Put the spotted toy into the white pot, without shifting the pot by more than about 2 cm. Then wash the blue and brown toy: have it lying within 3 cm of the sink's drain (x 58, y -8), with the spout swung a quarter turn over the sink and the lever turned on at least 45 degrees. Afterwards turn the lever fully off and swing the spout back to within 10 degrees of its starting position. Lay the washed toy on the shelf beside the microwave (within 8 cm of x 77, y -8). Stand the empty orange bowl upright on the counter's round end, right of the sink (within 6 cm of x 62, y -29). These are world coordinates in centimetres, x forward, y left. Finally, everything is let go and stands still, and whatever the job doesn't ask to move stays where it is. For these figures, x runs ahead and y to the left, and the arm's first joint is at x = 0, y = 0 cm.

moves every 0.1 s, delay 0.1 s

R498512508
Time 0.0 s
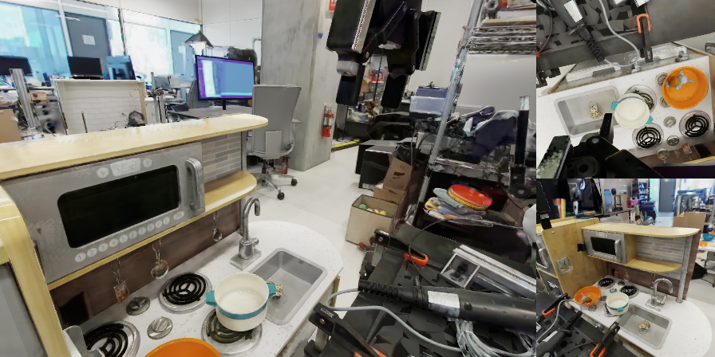C521 R528512322493600499424494435088e634414266

R497525516500499500500
R495537524500498499500
R496534523500497499500
R496536527500497498492
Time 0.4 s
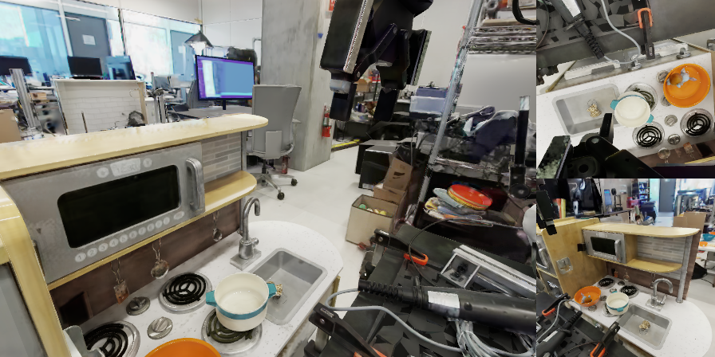C521 R527517325492600499424493435088e631413268

R495537529500496498492
R494540532500496498494
R496533527500496498500
R495535528500496498500
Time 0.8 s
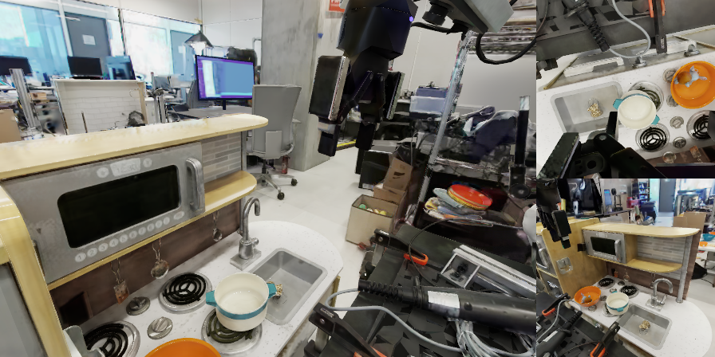C521 R526527331493600499425494434080e622410275

R494536529500496499500
R493539532500496499500
R494532528500497498500
R493534529500496498493
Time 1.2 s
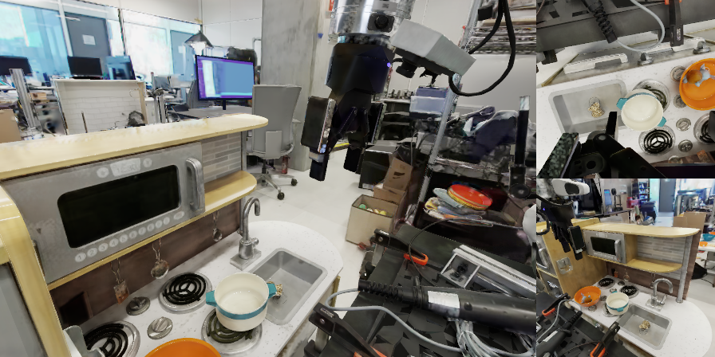C521 R525539338493600499427494432081e612409283

R491535531500496498493
R490539533500496499494
R492533529500496499500
R492536530500496498500
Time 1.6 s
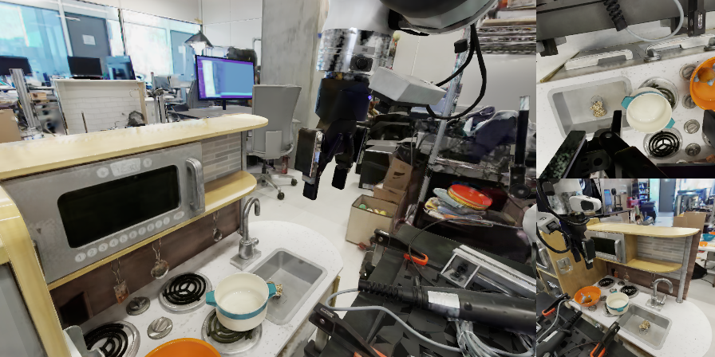C521 R524548344494600499428495431073e602410291

R491537531500496498500
R490541534500496499500
R491534529500496499500
R492537530500496499492
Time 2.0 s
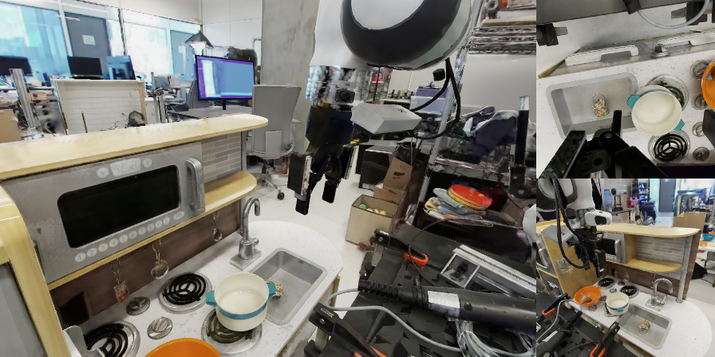C521 R522558351494600499429495429073e593413300

R491538531500496499492
R491541534500496499494
R492535529500496499500
R492537530500496499500
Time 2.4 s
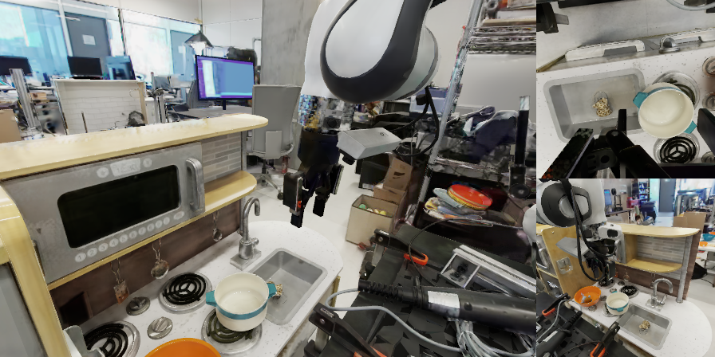C521 R521566357495600498431495428065e585417308

R491539531500496499500
R491542534501495499500
R492535530501496499500
R492538531500496499500
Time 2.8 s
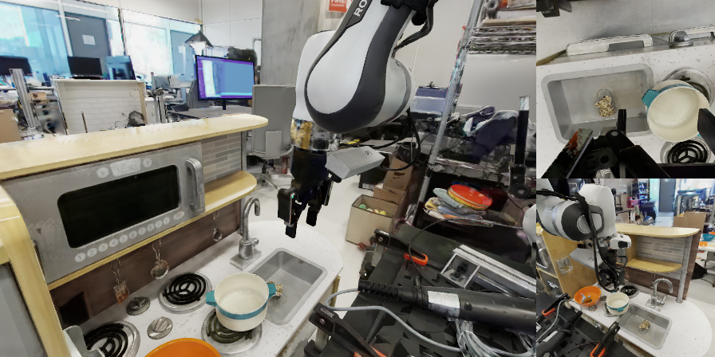C521 R520578364496600498432496427066e577424318

R491539531500496500500
R491542534500495500500
R492536529501496500500
R492538530501496500500
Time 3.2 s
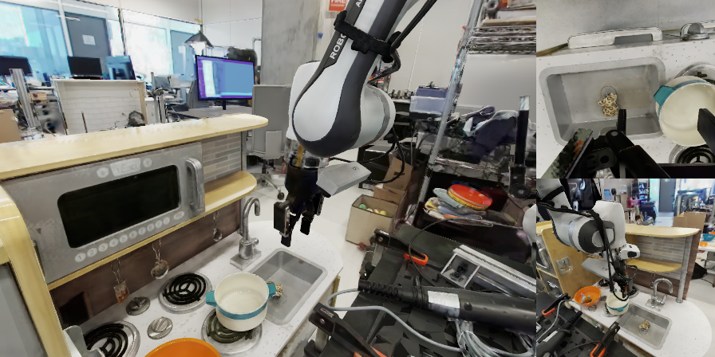C521 R518586370496600498434496425066e572431324

R491540531501496500500
R490543533501495500500
R492536529500496500500
R492538531500496500500
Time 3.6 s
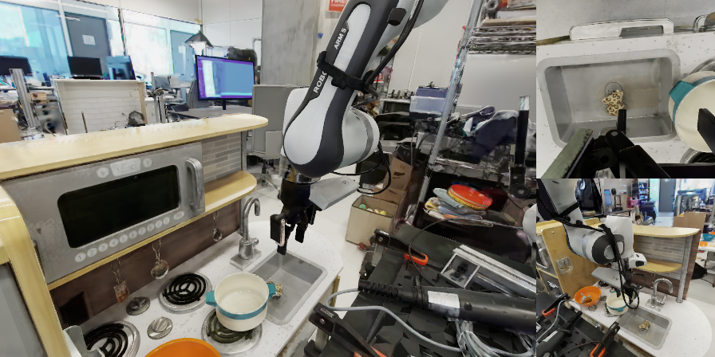C521 R517598377497600498435497424066e567440332

R491539532501496500500
R490543534501495500500
R492536529501496500500
R492539530501496500500
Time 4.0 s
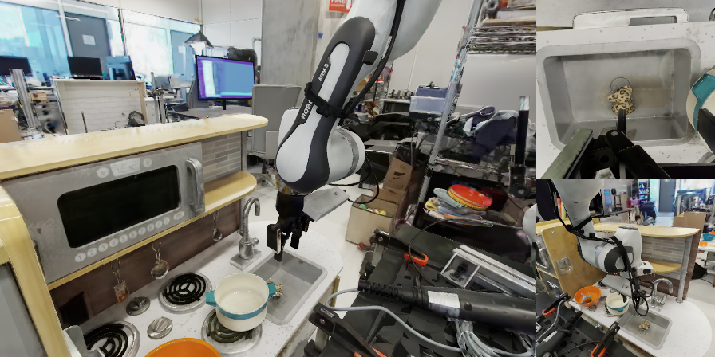C521 R516606383497600498437497423066e565449337

R492540531501496500500
R491543534501495500500
R492536530500496500500
R492538530500496500500
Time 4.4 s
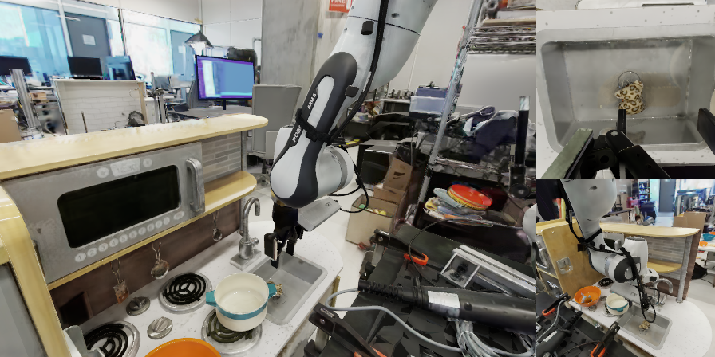C521 R514617390497600499439497421066e562460342

R492539530500496499500
R492539530500496499500
R493537528500496499500
R494534522499496499500
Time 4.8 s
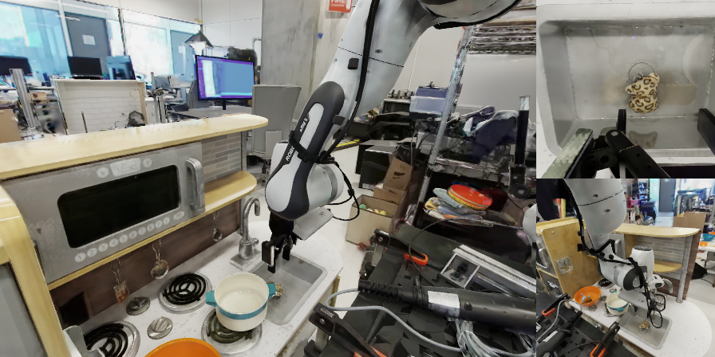C521 R512627396497600499440498420066e561471346

R496530516499497499500
R497525511
R497521508
R498517506
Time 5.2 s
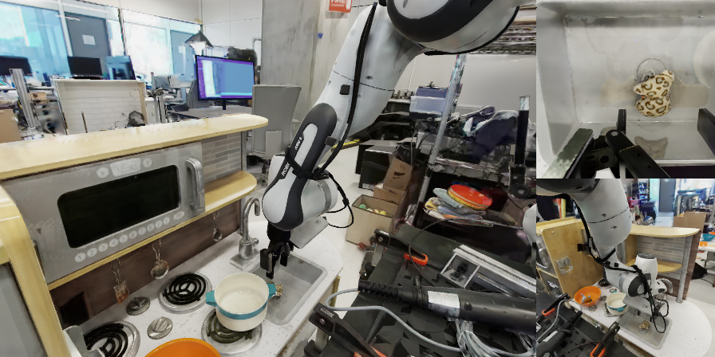C521 R512634399498600499440498420066e560478348

R498514506
R499513506
R499512506
R499512505
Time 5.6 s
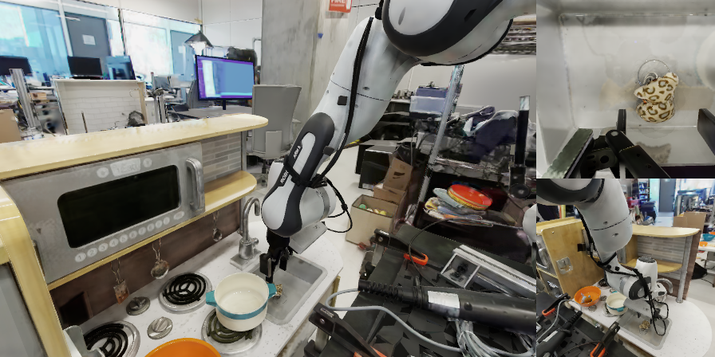C521 R512637399498600499440498420066e560482348

R499510505
R499507505
R499504505
R499503505
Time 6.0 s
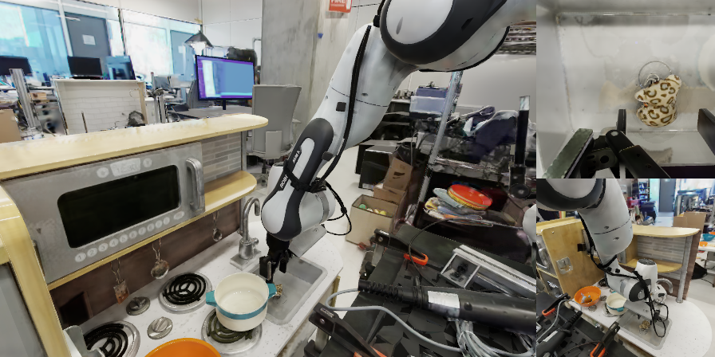C521 R512639399498600499440498420066e560484348

R499502505
R500502504
R500502503
R501502501
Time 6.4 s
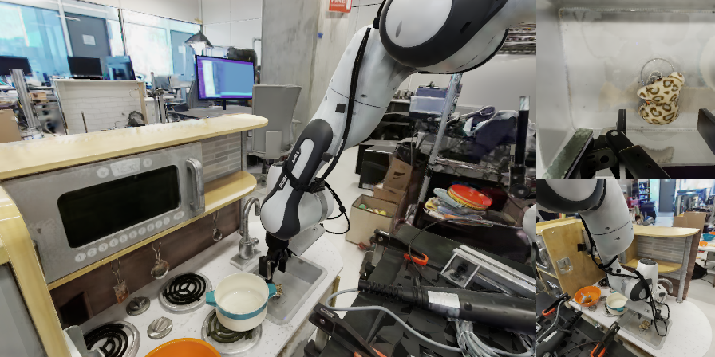C521 R511640400498600499442498419066e560485348

hold
hold
R499499498
R498499499
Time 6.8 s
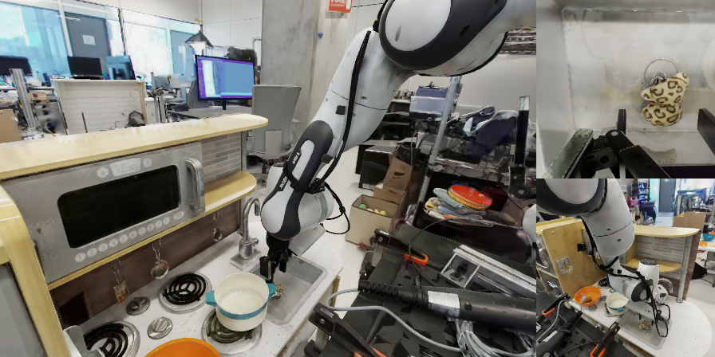C521 R512640400499600498442498418066e560485349

R499499499
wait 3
R496504499
R492510499
R492518499
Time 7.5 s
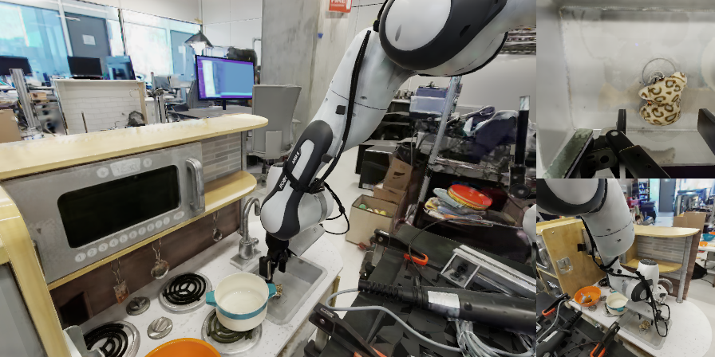C521 R511640400498600498442497418066e560487349

R494525500
R496527501
R497528502
R496523502
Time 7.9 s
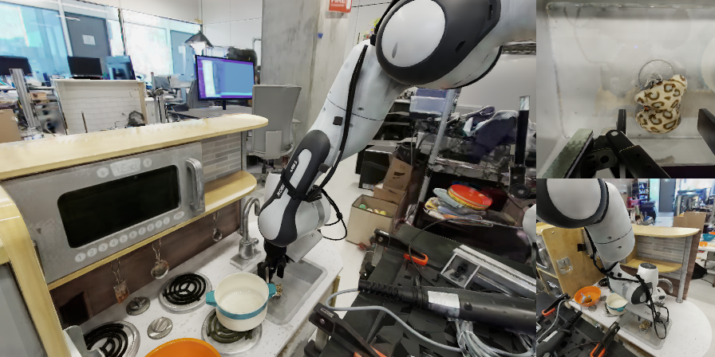C521 R510645399498600497442497419066e560491349

R496518503
R495513503
R496509502
R496505502501499500460
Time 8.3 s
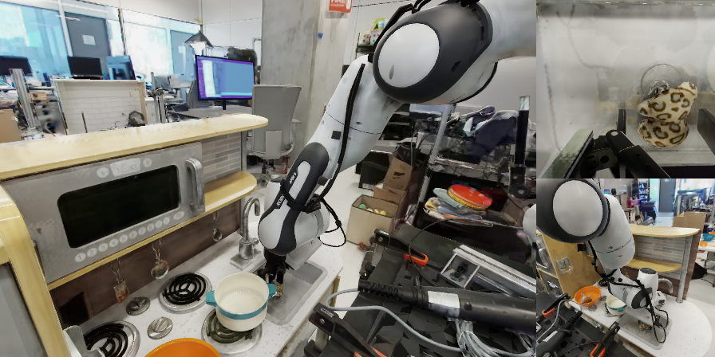C521 R510651400498600497442497419066e560496349

R497503501501499500460
R497502501501499500460
R497502501501499500460
R498502500501499499460
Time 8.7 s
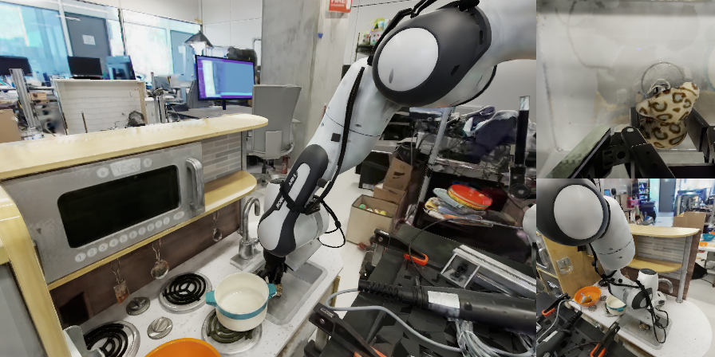C521 R510651400498600498442497418036e560497348

R498502500501499499464
R499502500501500499465
R500501501501500499465
R501501501501500499465
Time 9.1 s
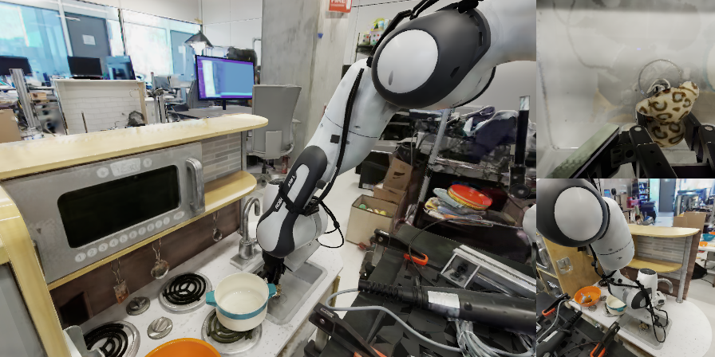C521 R509651400498600498443497418035e560497348

R502500502
R502500501
hold
hold
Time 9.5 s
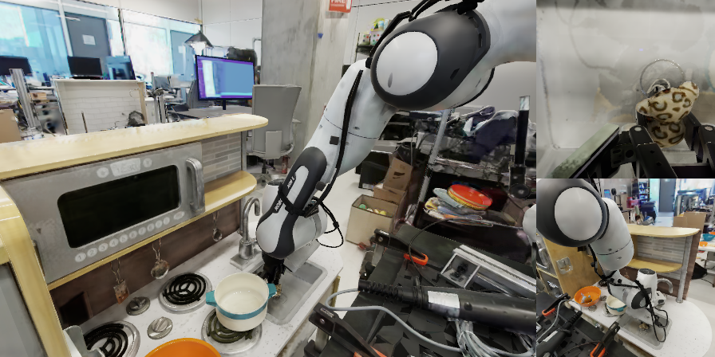C521 R509652400498600499444498418035e559497348

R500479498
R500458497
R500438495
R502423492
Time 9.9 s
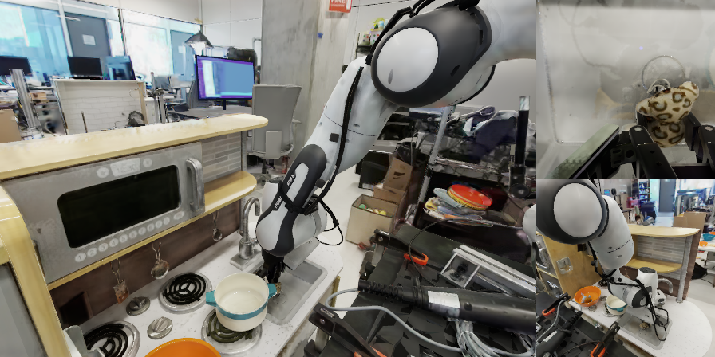C521 R508647401498600499443498418035e559492348

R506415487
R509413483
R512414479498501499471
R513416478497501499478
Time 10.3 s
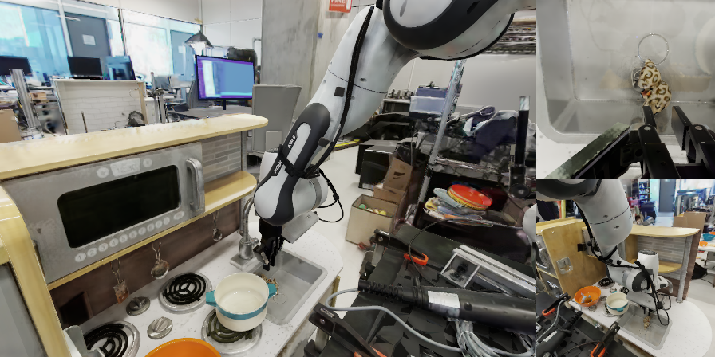C521 R506626403497600501443499418015e560476346

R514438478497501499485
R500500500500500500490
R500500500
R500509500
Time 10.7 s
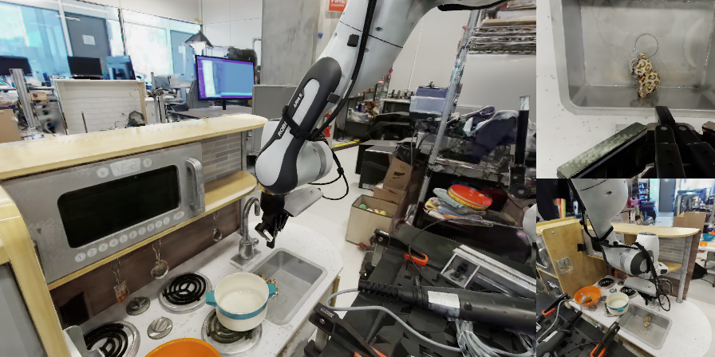C521 R507615402498600501443499418000e562464344

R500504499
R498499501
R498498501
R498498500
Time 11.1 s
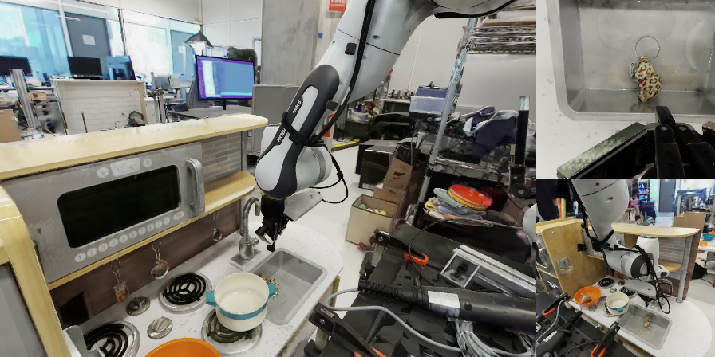C521 R507616402498600500443499418000e561466345

hold
hold
hold
hold
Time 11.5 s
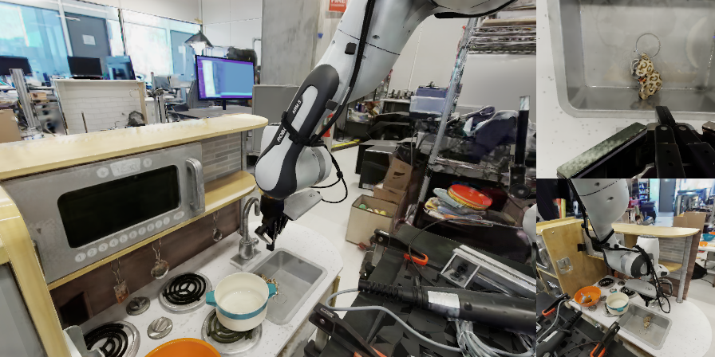C521 R506616402498600501443499418000e561466345

R501499498
R501500498
R501500498
R501499498
hold
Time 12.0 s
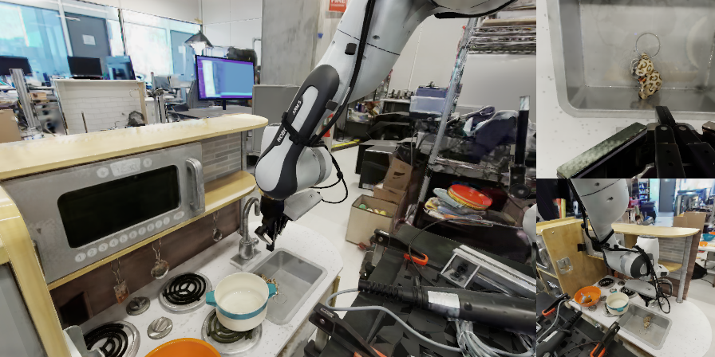C521 R507616402497600501443499418000e561466345

hold
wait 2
R502508499503495503540
R504518499507490506540
R505530497509486508540
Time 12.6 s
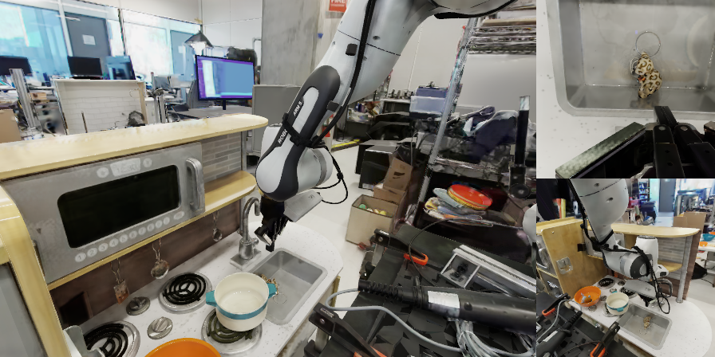C521 R506616402496600503445500417007e561467345

R507539496510483509540
R505543497510483509540
R503541500509485508537
R500536502508487507528
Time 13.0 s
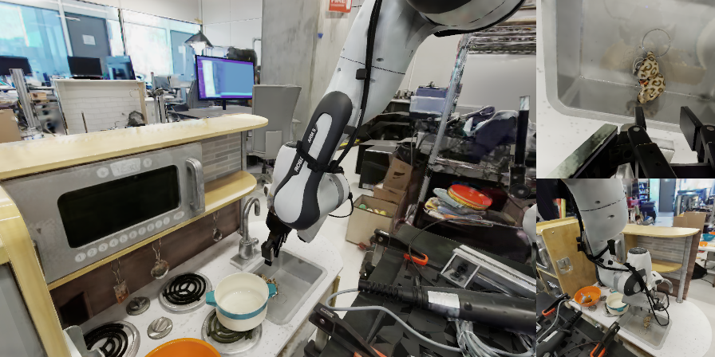C521 R508625400486598512456505410041e562471347

R498527504506490505519
R497522506504493503511
R496519507502496501500
R495517509502497501500
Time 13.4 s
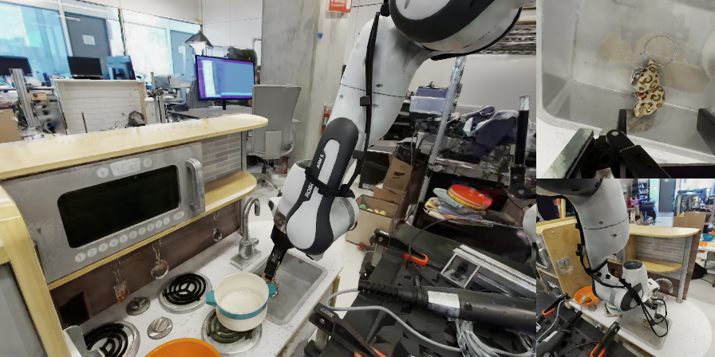C521 R509632399481597515463507407065e562478349

R496517509502497501500
R497518508501497500500
R497519508
R498519508
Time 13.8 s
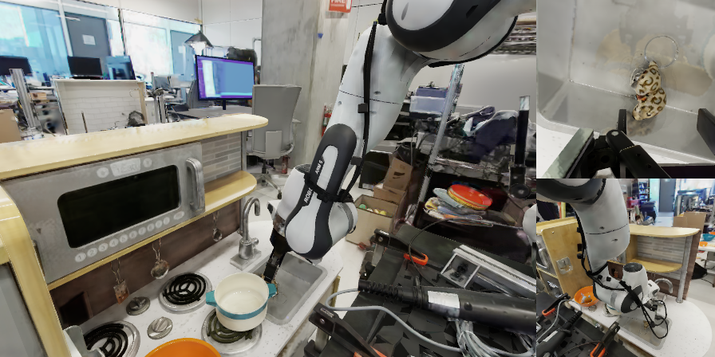C521 R508635399480597515464507407065e562481349

R498516508
R498514507
R498511507
R498509507
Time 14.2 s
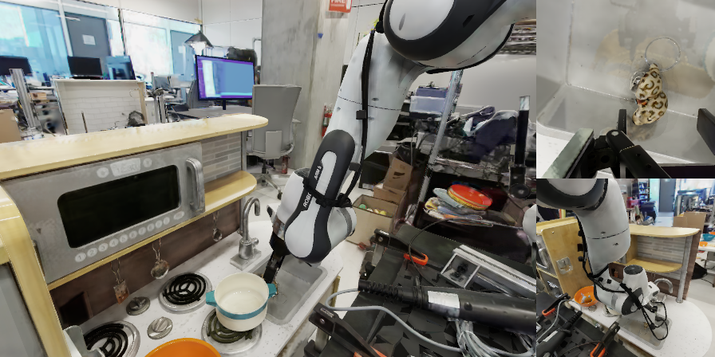C521 R508637399480597515464507407065e562483350

R499509506
R499508506
R500508505
R500507504
